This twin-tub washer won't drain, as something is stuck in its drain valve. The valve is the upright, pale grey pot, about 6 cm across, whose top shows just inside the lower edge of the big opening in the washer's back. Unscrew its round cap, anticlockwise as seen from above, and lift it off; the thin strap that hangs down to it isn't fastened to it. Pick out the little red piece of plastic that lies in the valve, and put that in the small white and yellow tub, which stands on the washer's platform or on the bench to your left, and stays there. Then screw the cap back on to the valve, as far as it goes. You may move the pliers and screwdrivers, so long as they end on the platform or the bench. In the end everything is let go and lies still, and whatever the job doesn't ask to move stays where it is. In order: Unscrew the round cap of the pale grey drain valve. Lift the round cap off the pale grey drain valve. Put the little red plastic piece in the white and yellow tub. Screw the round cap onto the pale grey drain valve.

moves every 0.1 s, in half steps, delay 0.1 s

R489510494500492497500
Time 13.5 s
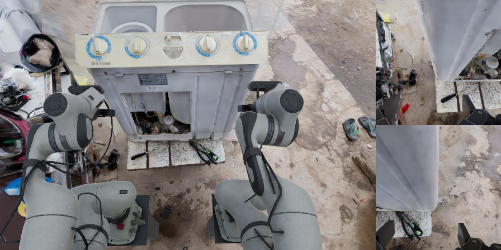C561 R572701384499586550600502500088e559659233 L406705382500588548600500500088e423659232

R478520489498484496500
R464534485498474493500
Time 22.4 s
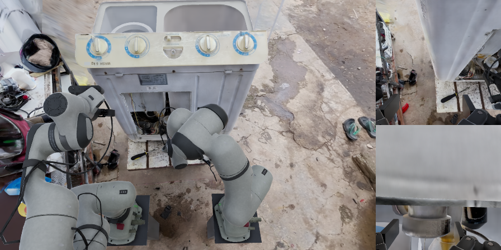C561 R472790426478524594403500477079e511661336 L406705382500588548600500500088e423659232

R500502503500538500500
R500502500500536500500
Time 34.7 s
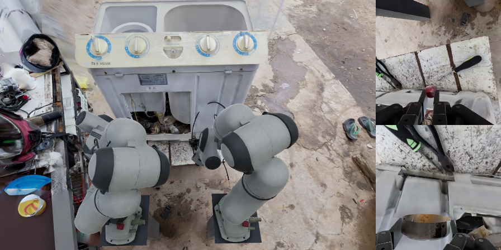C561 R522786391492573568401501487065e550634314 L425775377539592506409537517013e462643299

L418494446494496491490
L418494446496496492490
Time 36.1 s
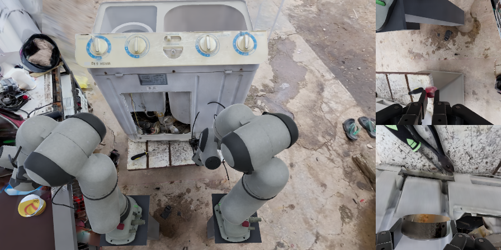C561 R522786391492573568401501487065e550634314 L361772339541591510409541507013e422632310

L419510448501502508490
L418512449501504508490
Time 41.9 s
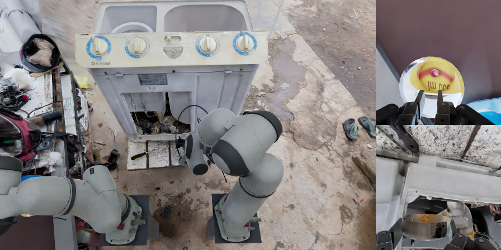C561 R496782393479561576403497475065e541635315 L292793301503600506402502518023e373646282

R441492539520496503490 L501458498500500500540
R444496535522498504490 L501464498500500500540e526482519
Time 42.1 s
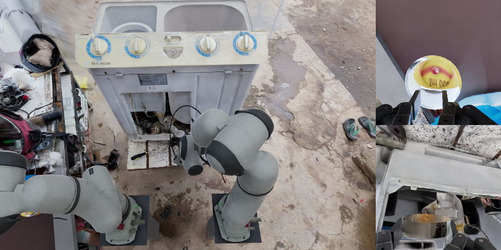C561 R488780397476555580404497473065e536637316 L292787301503600506402502518039e377643284

R455502537522500504490 L501474498500500500540e520486517
R460504537520500503490 L500478500500500500535
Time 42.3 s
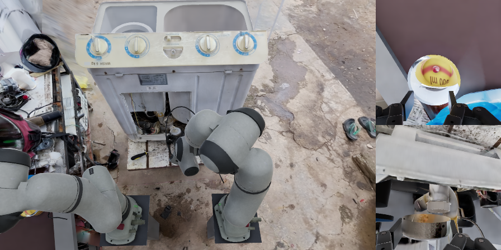C561 R484779400475550583404498472065e533639318 L292785300503600506402502518053e379642284

R465508537519500502490 L501490498499500502526
R470510537518502503490 L500498497500500500517
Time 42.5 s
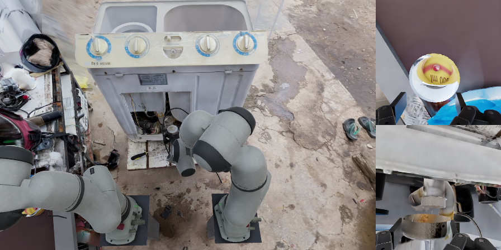C561 R479779404474541587404499471065e527642321 L292782300503600506402502518076e380641286

R474514535518504503490 L500502500500500500507
R475514534518504503490
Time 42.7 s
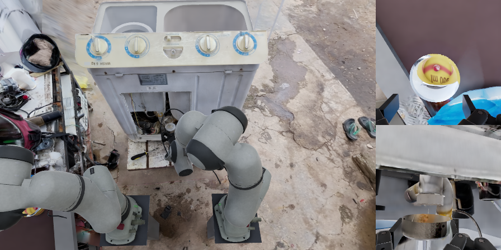C561 R476780408474535590404500472065e522646323 L292782300503600506402502518088e381641286

R481514536515504504490
R487512538515504504490
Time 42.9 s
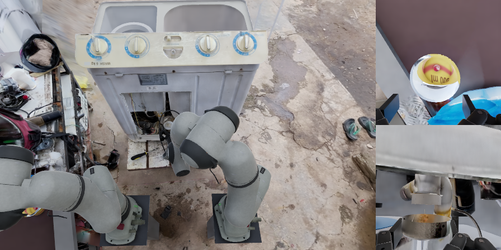C561 R473781412474529592404500473065e518649326 L292782300503600506402502518088e381641286

R494510545509496502490
R497510550503490500490
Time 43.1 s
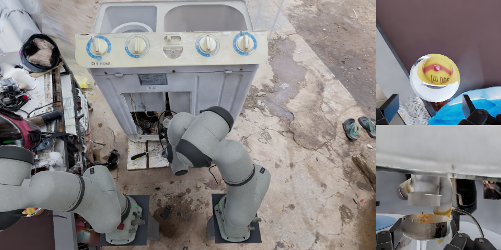C561 R472782415475526593403500474065e515652327 L292782300503600506402502518088e381641286

R502508551498488499490
R501506543500490500490
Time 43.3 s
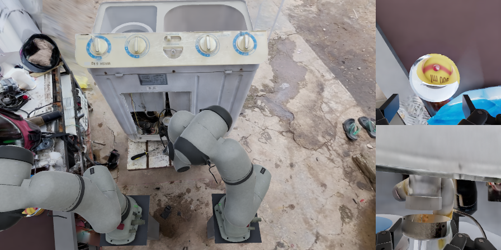C561 R472783419471524593405500470065e514654330 L292782300503600506402502518088e380641286

R495510524500492500490
R496510515500494500490
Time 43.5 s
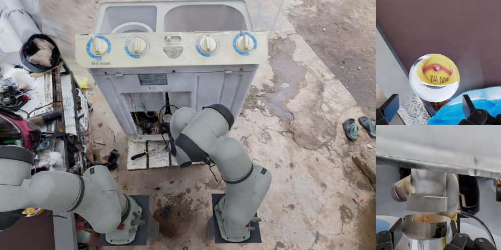C561 R472783425467525591406500466065e515655332 L292782300503600506402502518088e380641286

R498504509
R500502503
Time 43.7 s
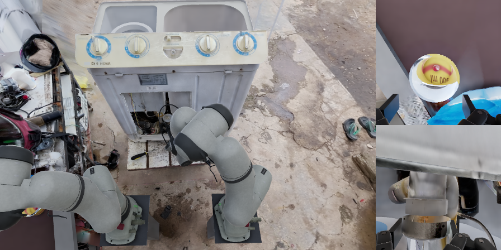C561 R471784426466524591406500465065e515656333 L292782300503600506402502518088e380641286

hold
hold
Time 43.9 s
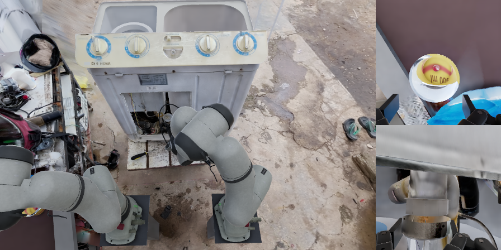C561 R471784426466525591407500465065e515656333 L292782300503600506402502518088e380641286

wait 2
R500506500
R502508501
R502512501
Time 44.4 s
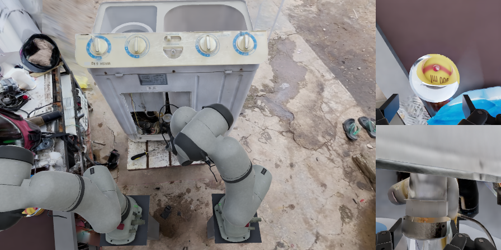C561 R472785426466525591407500464065e515656333 L292782300503600506402502518088e380641286

R499514502
R499518502
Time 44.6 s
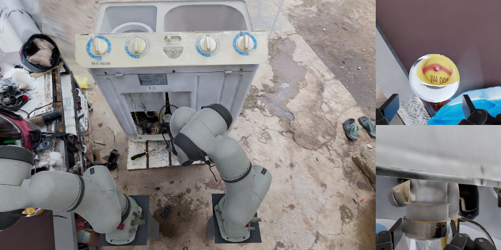C561 R472786426466525591407500464065e514657334 L292782300503600506402502518088e380641286

R500522500
R500520500e475518496
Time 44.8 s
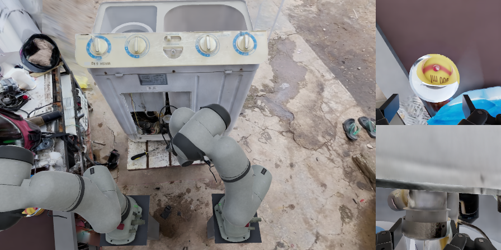C561 R472788426465525590407500464065e513658334 L292782300503600506402502518088e380641286

R499518502e475518494
R500510500500504500490
